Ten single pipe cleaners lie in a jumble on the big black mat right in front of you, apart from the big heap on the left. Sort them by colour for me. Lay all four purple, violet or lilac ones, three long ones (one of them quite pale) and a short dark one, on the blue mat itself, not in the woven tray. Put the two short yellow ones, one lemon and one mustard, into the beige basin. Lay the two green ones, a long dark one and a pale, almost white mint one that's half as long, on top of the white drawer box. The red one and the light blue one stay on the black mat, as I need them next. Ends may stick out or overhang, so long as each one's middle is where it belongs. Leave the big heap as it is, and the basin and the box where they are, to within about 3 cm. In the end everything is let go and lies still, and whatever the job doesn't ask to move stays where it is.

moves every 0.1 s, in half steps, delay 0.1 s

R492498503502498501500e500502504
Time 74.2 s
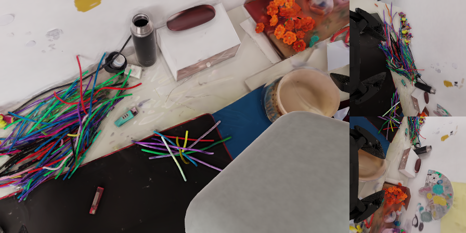C575 R608674335439558554568502574092e623655222 L409676238495560580600499507092e487655154

R473496513504490500500e501506513
R444490525512480498500e501512529
R415484534517470496500e500516543
R388480536521460496500e499518556
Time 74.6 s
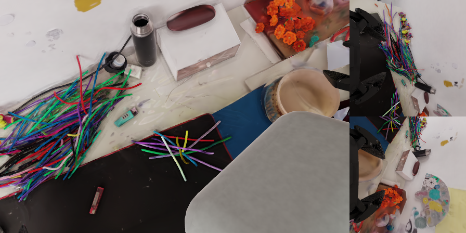C575 R598672339434555550558495581092e623657227 L409676238495560580600499507092e487655154

R363474535526450495500e500520569
R346470528531444493500e498518579
R333468516534438490500e495516586
R328470499538434485500e493512592
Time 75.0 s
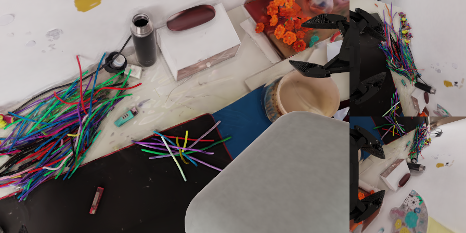C575 R568667344420551533522474594092e623660241 L409676238495560580600499507092e487655154

R329474480542430482500e494506595
R337484459543428479500e493500597
R353498447545426475500e492492598
R371512434544426472500e493486597
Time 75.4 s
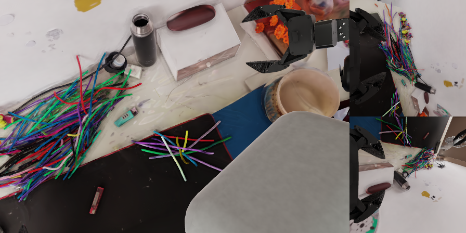C575 R536664337418557508470446579092e622660259 L409676238495560580600499507092e487655154

R398528428544426471500e493480592
R424544426544428466500e493476586
R452558433542432465500e496472578
R477564441542436465500e499468571
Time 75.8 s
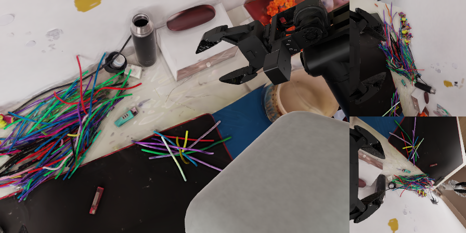C575 R520672322434575490427440533092e621656276 L409676238495560580600499507092e487655154

R500570452538442466500e500466563
R517570464533448466500e501468555
R531566478528454468500e502468548
R536556487524460473500e501472539
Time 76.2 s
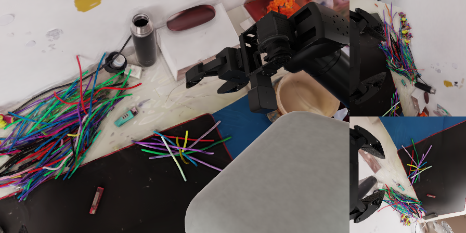C575 R522686314458590490411457488092e621650287 L409676238495560580600499507092e487655154

R536546495520468478500e503476529
R529534499514478482500e502482520
R519520501509488489500e501490513
R508506501504494495500e500496504
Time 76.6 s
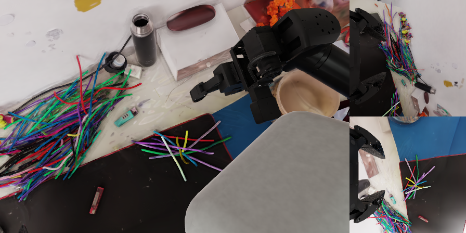C575 R528693313471595493410470469092e621646292 L409676238495560580600499507092e487655154

hold
hold
hold
hold
R499500497500500500460
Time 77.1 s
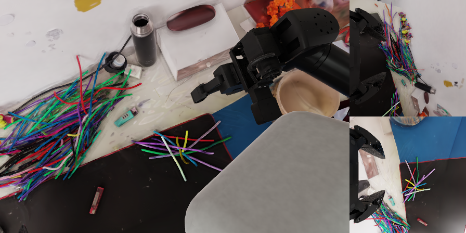C575 R529693313471596494410471468092e621646293 L409676238495560580600499507092e487655154

R498500495500500500460
R498500495500500500460e511486509
R500502496500500500460e511486509
R503500503500500500462
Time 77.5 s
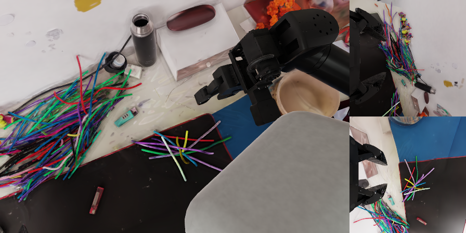C575 R528693312471596493410471468047e622645293 L409676238495560580600499507092e487655154

R500500500500500500472
R500500500500500500484
R500500500500500500494
hold
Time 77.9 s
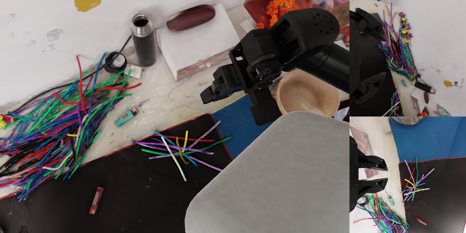C575 R528693312471596493410471468020e622644294 L409676238495560580600499507092e487655154

hold
hold
R495502496e497502501
R485510483499500497500e488504502
R469520464496500494500e476510505
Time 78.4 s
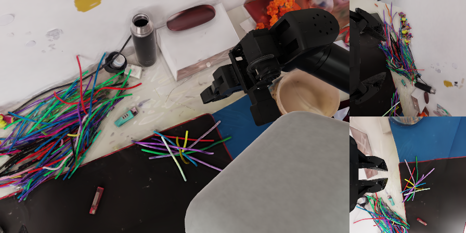C575 R527694312472596493410471468019e621645294 L409676238495560580600499507092e487655154

R454528442494498493500e464514509
R448534427495496491500e454514512
R445538413496494488500e446514515
R447540403497492486500e437512516
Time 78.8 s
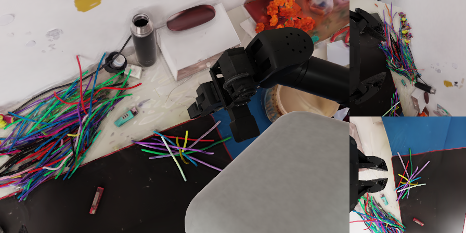C575 R518701299479597490408477469019e613647296 L409676238495560580600499507092e487655154

R453540399500490485500e435510517
R465540401502490484500e436506515
R477538404506488485500e437502516
R488536413508488486500e441498513
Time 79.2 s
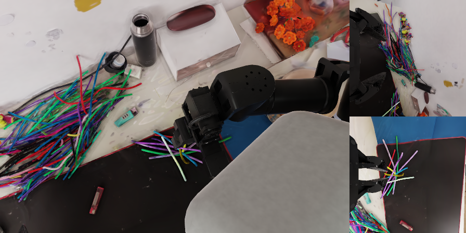C575 R510709280490599491407487465019e601648299 L409676238495560580600499507092e487655154

R497534423510488487500e445496512
R504530437511490489500e451496510
R509524452510492491500e460494508
R510518465509494493500e469494507
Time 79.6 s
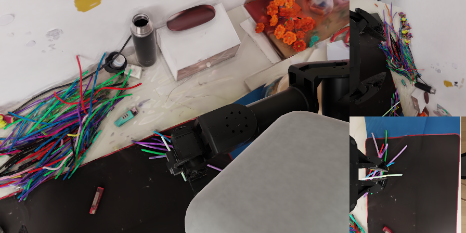C575 R511715268498600497409497459019e592648301 L409676238495560580600499507092e487655154

R506510481506496496500e479496504
R502504490e491498501
hold
hold
